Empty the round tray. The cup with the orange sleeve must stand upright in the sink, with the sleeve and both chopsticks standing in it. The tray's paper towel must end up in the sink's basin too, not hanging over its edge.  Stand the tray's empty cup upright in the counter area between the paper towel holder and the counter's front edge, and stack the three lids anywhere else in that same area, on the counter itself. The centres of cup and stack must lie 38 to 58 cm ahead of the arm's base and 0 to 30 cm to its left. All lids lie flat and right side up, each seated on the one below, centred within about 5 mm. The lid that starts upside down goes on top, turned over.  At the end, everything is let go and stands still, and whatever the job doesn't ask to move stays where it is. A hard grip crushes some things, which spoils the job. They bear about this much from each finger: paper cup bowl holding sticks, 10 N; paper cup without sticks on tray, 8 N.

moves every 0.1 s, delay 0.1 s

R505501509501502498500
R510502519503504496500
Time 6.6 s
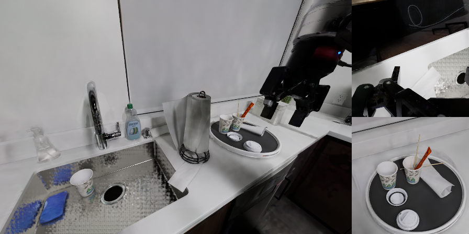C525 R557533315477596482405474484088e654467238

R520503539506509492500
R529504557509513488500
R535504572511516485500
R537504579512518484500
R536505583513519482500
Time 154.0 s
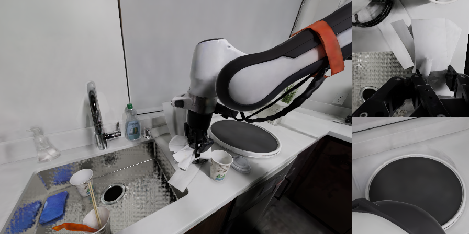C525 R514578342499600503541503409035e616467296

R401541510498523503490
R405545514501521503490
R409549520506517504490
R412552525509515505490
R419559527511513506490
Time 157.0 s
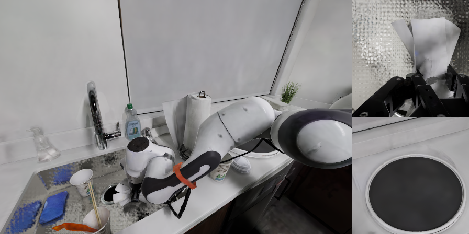C525 R458650351486598517507518402034e570535313

R503501499
R502501499
R502501499
R502500499
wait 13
R500498500500500500540
R500498500500500500540
R500498500500500500540
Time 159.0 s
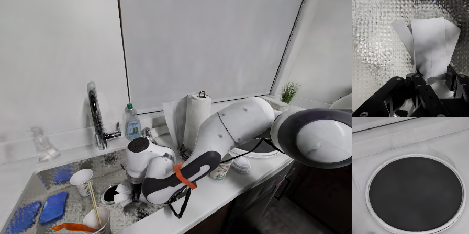C525 R459651351487598516507517402039e570535313

R499498500500500500540
R498497500500500501536
R497496500500500501527
R497497500500500501518
R498498500500500501509
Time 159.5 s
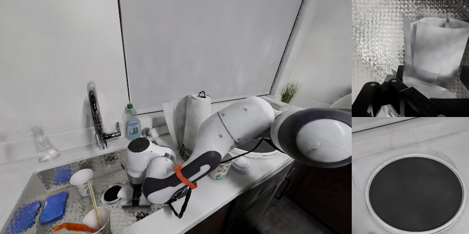C525 R459651351487598516507517402083e570535313

hold
hold
hold
hold
hold
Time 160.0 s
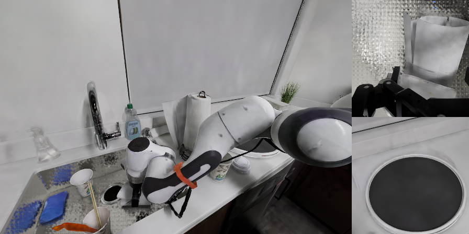C525 R459650351487598516507517402088e570534313

hold
hold
R500489500
R500477500
R500462499
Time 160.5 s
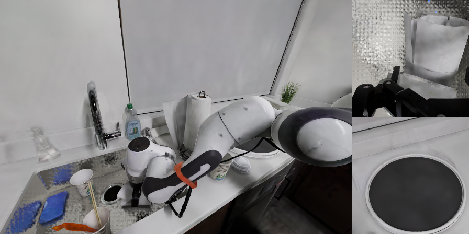C525 R459649351486598516507518402088e570533314

R502451498
R506443496
R510439495
R516432492499500496500
R520426489499500496500
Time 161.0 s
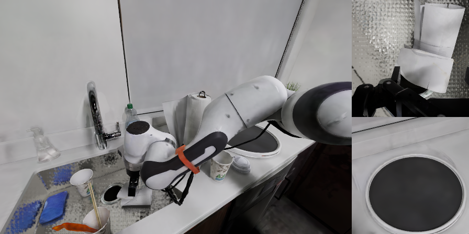C525 R456631351483597517507518402088e573521314

R525422486497500495500
R529420485495501495500
R534422483491502493500
R536425482487502492500
R532439484487502493500
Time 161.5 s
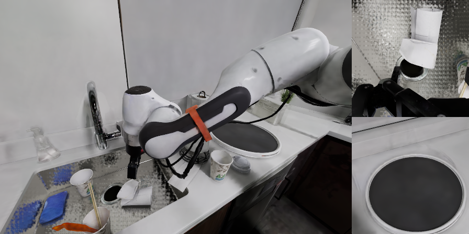C525 R462603347487598512504512401088e581502312

R526452487488501494500
R517473491492499496500
R510488494495498497500
R505498496497498498500
R502500496498498498500
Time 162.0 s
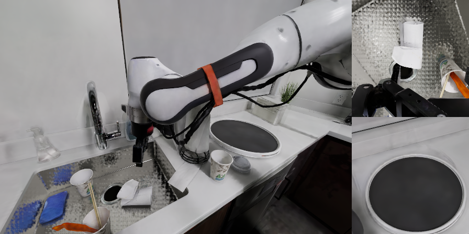C525 R470588344492600502501502400088e587493312

R501499497
R500497499
R498497499
R498496501
R497496501
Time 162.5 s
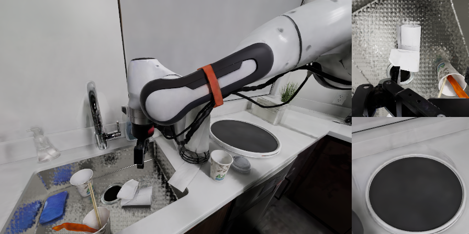C525 R471589343494600501503501400088e587493312

R497498501
R497500501
R498502500
R498503500
R498503500
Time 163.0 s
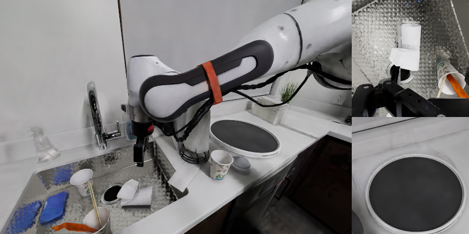C525 R471587343494600500503501400088e587493312

R498503500
R498502500
R498501500
R498500500
hold
hold
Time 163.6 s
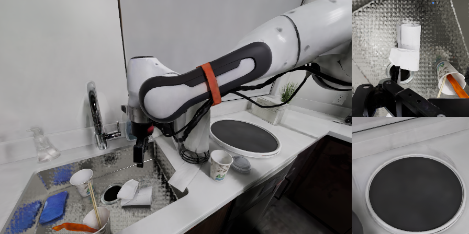C525 R470588343494600500503500400088e587493312

hold
hold
hold
hold
hold
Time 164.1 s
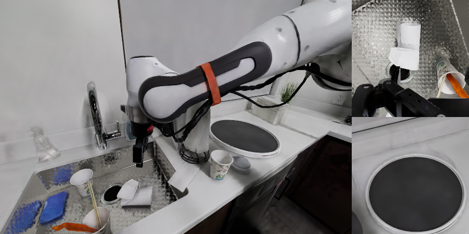C525 R470588343493600500503500400088e587493312

hold
hold
hold
hold
hold
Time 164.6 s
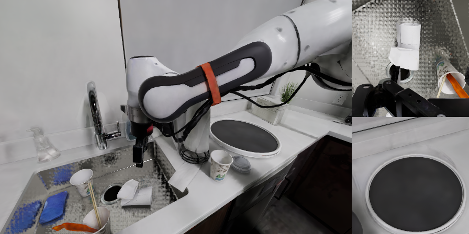C525 R470588343493600500503500400088e587493312

hold
hold
hold
hold
hold
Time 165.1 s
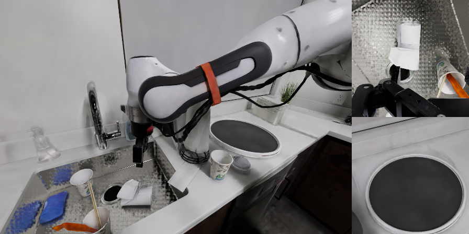C525 R470588343493600500503500400088e587493312

done
